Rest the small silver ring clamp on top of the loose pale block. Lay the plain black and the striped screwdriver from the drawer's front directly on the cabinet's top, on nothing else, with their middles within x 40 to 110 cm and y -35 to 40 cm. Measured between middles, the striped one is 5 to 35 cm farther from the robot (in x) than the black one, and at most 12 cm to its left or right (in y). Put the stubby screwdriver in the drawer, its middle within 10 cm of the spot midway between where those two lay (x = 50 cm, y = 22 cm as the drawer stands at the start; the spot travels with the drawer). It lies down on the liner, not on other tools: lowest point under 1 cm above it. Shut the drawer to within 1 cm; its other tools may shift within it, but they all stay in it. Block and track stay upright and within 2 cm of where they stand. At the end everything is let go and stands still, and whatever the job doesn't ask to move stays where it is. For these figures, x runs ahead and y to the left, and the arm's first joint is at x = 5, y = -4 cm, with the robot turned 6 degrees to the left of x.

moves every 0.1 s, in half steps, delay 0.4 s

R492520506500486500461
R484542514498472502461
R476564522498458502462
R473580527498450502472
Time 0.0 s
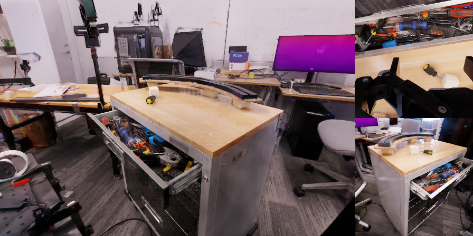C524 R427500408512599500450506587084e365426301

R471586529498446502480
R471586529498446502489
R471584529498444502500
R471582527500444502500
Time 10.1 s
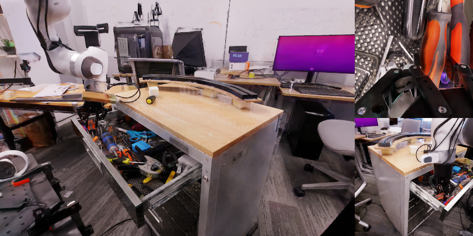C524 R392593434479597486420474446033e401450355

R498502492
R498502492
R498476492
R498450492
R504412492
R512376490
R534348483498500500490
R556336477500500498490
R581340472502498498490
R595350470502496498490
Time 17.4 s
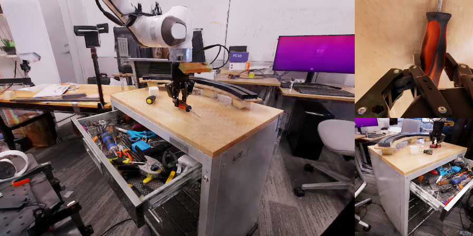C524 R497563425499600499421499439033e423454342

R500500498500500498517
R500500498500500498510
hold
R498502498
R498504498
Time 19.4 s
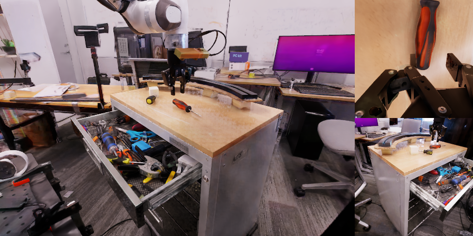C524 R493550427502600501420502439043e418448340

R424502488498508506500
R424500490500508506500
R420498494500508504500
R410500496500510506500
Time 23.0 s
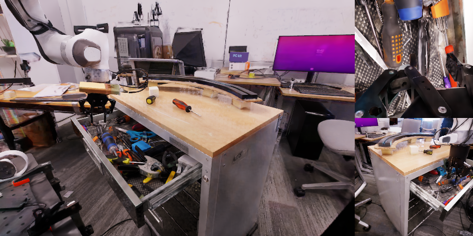C524 R410580418488599493410486459042e396436338

R502524520
R504518520
R504512520
R506508520
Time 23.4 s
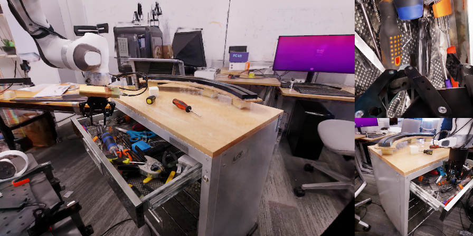C524 R409582418488599493410486459042e397437339

R506506520
R506506520
R506506520
R504506520
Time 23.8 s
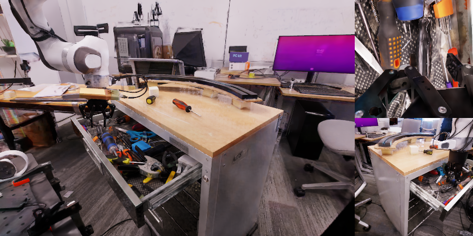C524 R409584418487599493410486459042e398438340

R504504518
R504502514
R502502510
hold
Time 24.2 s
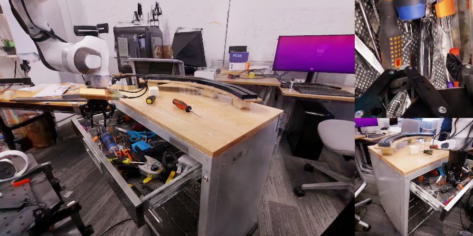C524 R409585419488599494410486459042e398438341

hold
R500498496
R500496496
R500496496
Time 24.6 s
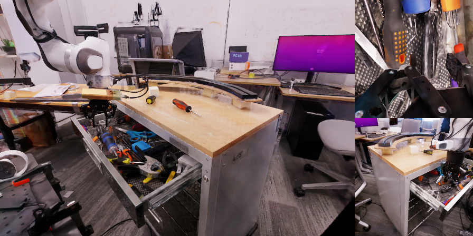C524 R410585421488599494410487459042e399439342

R500496496
R500496496
R500496496
R500496496
R500496496
R500496496
R500496496
R500496496
R500496498
R500496498
hold
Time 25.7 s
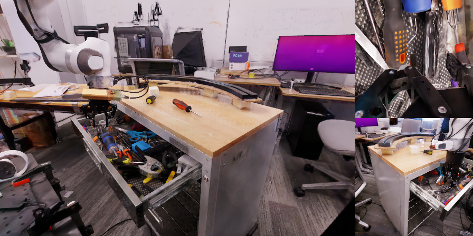C524 R410586421488599494410486459042e399440342

hold
hold
hold
hold
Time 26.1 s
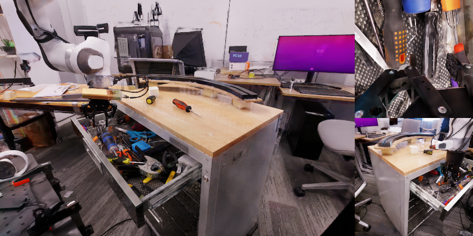C524 R410585421488599494410486459042e399439342

R492512496
R486522496
R486522496
R488528498
R492534502
R494536504
R496534506
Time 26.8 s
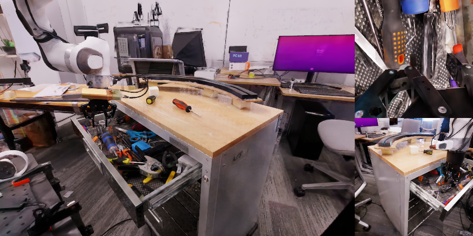C524 R409585420488599493410486459042e399439342

R498534508
R498534510
R498536510
R498536510
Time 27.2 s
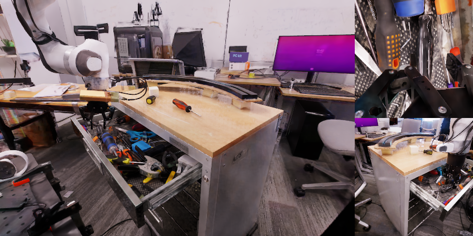C524 R408587419488599492410485459042e399440343

R498530510
R498524510
R500520512
R500516512
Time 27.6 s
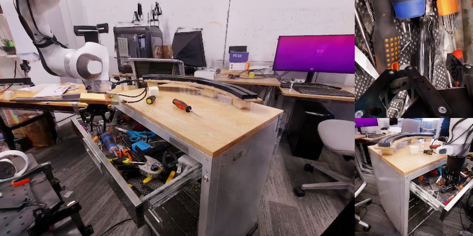C524 R407590419488599492410485459042e400441344

R500516512
R500514508
R498512504
R500506502
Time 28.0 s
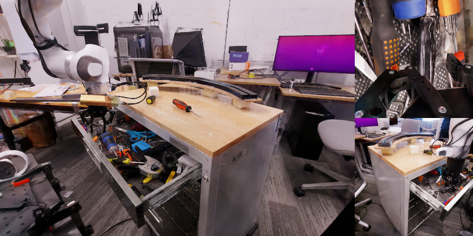C524 R407591419487599492410485459042e401442345

hold
hold
hold
hold
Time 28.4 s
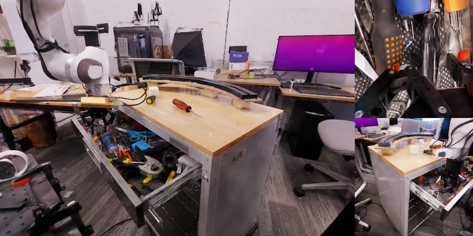C524 R407593420488599494410486459042e401443346

hold
hold
hold
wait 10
R498500498500500502460
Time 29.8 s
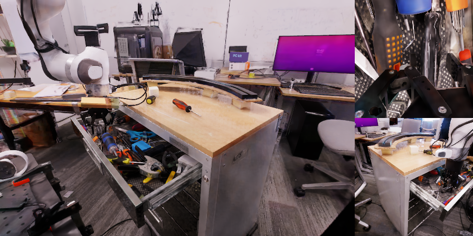C524 R407593420488599494410487459042e401443346

R498500498500500502460
R498500498500500502461
R498500498500500502470
R498500498500500502476
R498500498500500502476
R498500498500500502476
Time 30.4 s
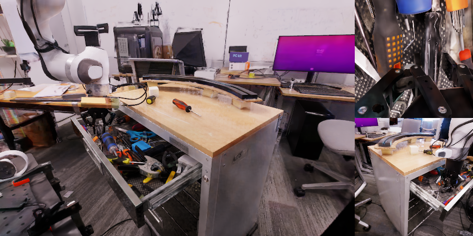C524 R407593420488599494410487459028e401443346

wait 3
R496500498
R498484500
R500466500
R510438506
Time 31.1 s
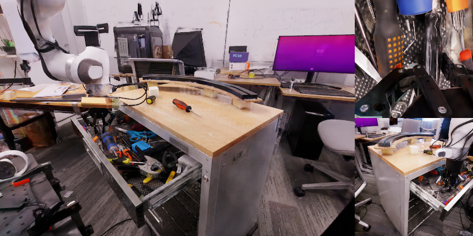C524 R408593420488599494410487459025e401443346

R522414512
R540390511500496496490
R554378511500494496490
R568366503502492494490
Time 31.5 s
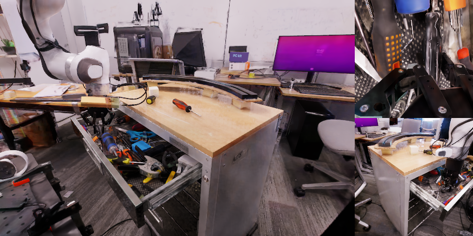C524 R407592420487599494410485459025e401442345

R578362496504490494490
R592368490504488492490
R602374486504488492490
R602402486504488494490
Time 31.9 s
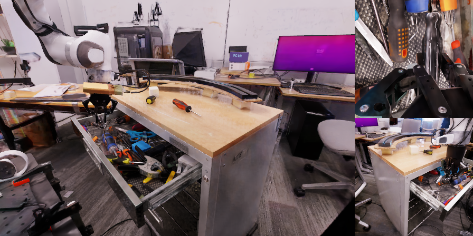C524 R413578421488599494411486458025e397437338

R598426488504490496490
R594448490502490496490
R572466497502494498490
R576478498500494498490
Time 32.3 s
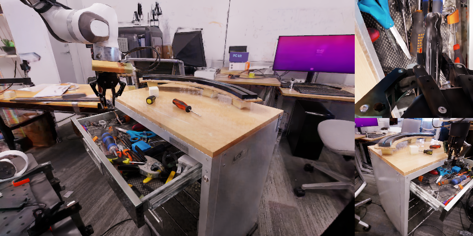C524 R424561420491600495412490453025e392432330

R584484498500492496490
R598488496500492496490
R586494498500492496490
R592502500500492496490
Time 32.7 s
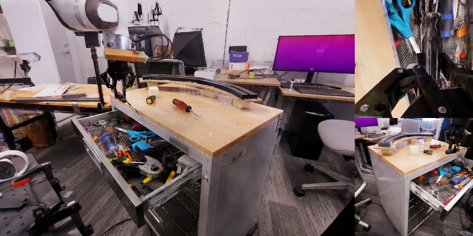C524 R438551417494600497414493449025e392430326

R596506500500492496490
R608508500500492494490
R592508502498494494490
R596512502500494494490
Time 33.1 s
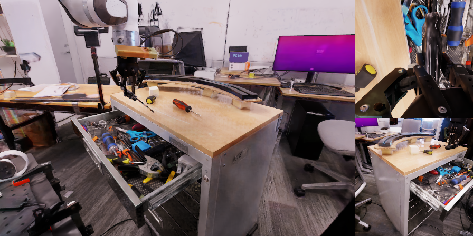C524 R449548415495600499416495446025e394431325

R600514504500492494490
R610514502500490494490
R594514504500492494490
R584532506500494494490
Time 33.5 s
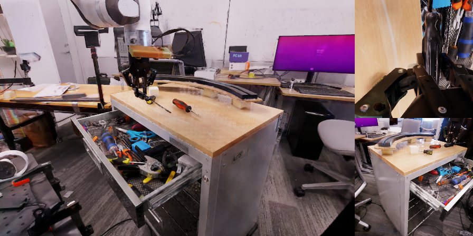C524 R460549412496600499417497444025e398432326

R570544509500494496490
R564552511500496494490
R560552511500496494490
R552542513500496494490
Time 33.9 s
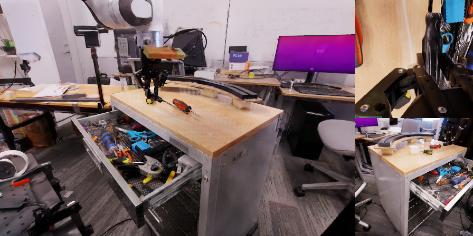C524 R472550411498600500419498441025e403434327

R544536513500496494490
R538532515502498492490
R534530513502498492490
R532530513500498492490
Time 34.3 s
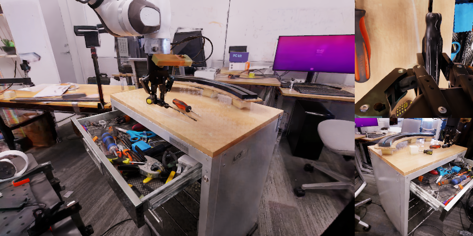C524 R476555410497600500420497440025e407437329

R530530509500498494490
R528530509500500494490
R530530511500500494490
R530524511500500492490
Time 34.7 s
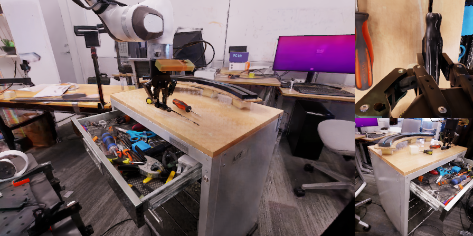C524 R478559410497600500420498440025e410439331

R530518511502500492490
R528514511502500492490
R528512511500500492490
R526512509500500492490
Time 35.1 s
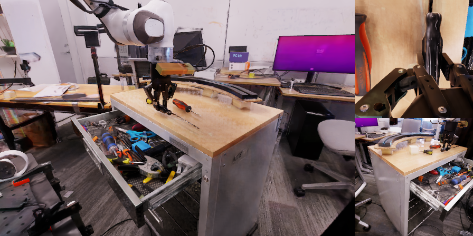C524 R478561410497600499420497440025e411439331

R526512509500500494490
R522510510
R514508510
R508504508
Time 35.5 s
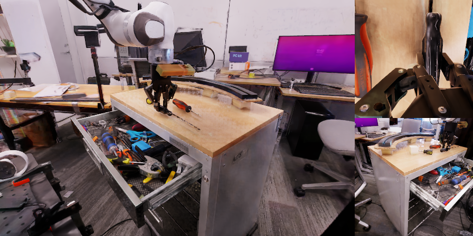C524 R479562410497600500420497440025e412440332

R502500506
hold
hold
R498500496
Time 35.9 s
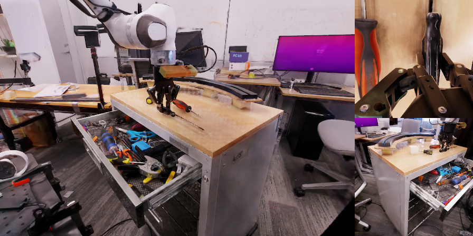C524 R482564411499600500421499439025e413441333

R498500496
R498500496
R498500496
R498500496
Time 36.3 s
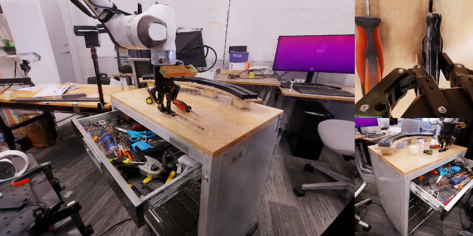C524 R482564412500600500420500439025e414441333

R498500496
R498500496
R498500496
R498500496
R498500496
R498500496
R498500496
R498500496
R498500496500500500528
R498500496500500500528
R498500496500500500528
R498498498500500500520
R498496502500498500511
R498496502
R498496502
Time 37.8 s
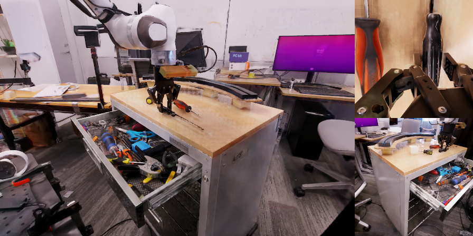C524 R482564411500600500420500440037e414441333

R498496502
R498496502
R498496502
R498496502
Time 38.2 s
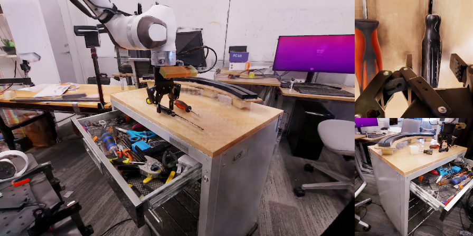C524 R482564411500600500420499440052e414441333

hold
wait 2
R500476498
R500452498
R492440508500508500500
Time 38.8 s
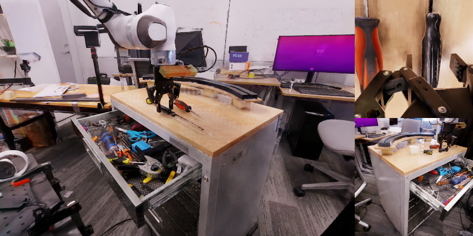C524 R482564412500600500420500439052e413441333

R486436520500518500500
R477454538500534502500
R469474553500546504500
R463494565502554504500
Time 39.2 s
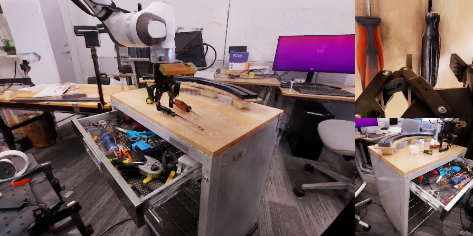C524 R482561411500600500421500439052e412440332

R461504571502556504500
R462508575502558504500
R466512577500560506500
R470514577500560506500
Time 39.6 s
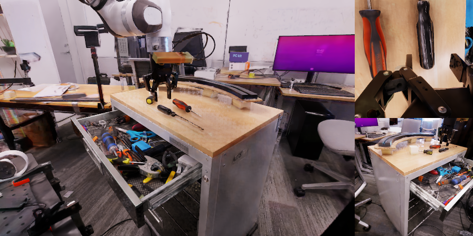C524 R479553415502600499413501450052e409438332

R474514575500560506500
R485514558500544504500
R489514552500540504500
R491514548500538504500
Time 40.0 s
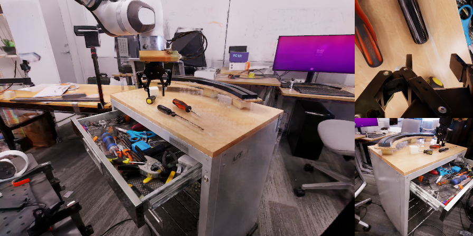C524 R472553424502600500403502475052e407439335

R491512546500538506500
R491512540500532506500
R493512538498528506500
R495512534498524504500
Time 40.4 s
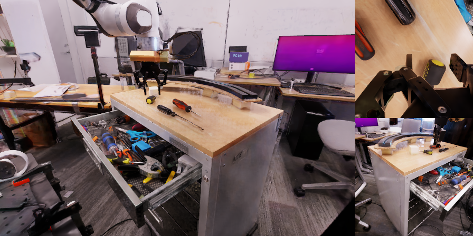C524 R468553432502600500400502495052e407441339

R495512532498524504500
R495512532500522504500
R495512530498522504500
R495512530498522504500
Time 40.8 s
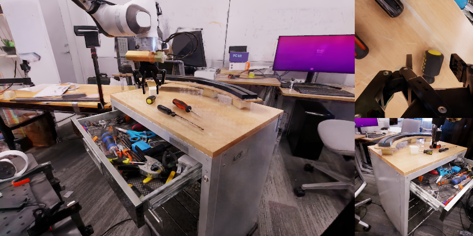C524 R466553436502600500400502508052e408442341

R499512526498518504500
R500512520500512504500
R502512516500510504500
R504512514498508504500
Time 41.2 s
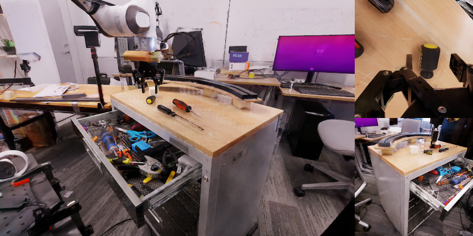C524 R464553439502600500401502516052e407443342

R504512514498508504500
R502512514500508504500
R502512514500506504500
R502508510
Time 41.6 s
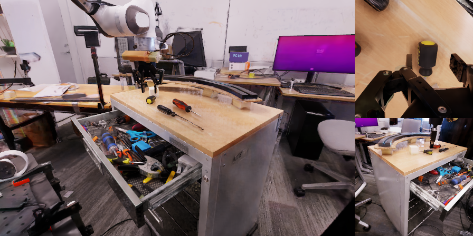C524 R464553440502600500402502520052e407444343

R502504504
hold
hold
R498496498
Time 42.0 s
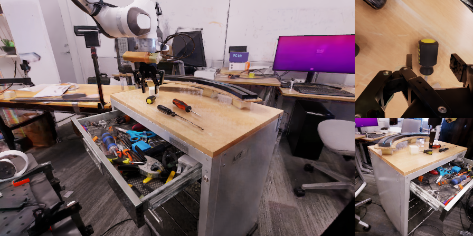C524 R464555441501600500403501522052e408445344

R498498498
R498498496
R498498496
R498498496
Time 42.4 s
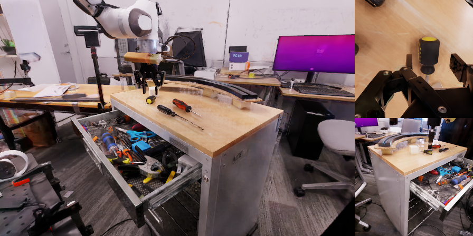C524 R464555442500600500403500523052e409446345

R498498496
R498498496
R498498496
R498498496
R498498496
R498498496
R498498496
R498498496
R498500496
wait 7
R502512502
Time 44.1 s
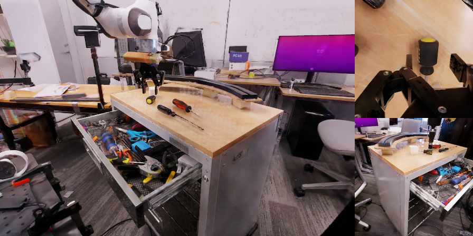C524 R464555441500600499403500523052e408445345

R500524500
R502524502
R504528504
R506530508
R508532510
R508530512
R510530512
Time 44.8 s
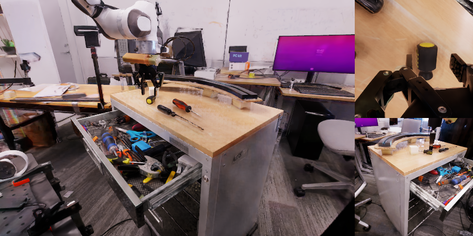C524 R463556440499600498403500523052e408445345

R510530514
R512532514
R512530514502498498500
R512526514
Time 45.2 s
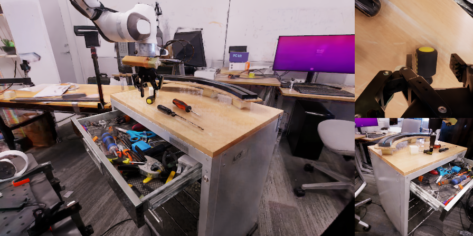C524 R462559439499600498403499523052e408446345

R512520514
R514516516
R514514516
R514514516
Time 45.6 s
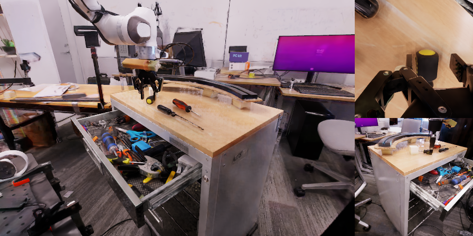C524 R462561439499600498403499523052e409446346

R514514516
R512512512
R512508510
R510504508
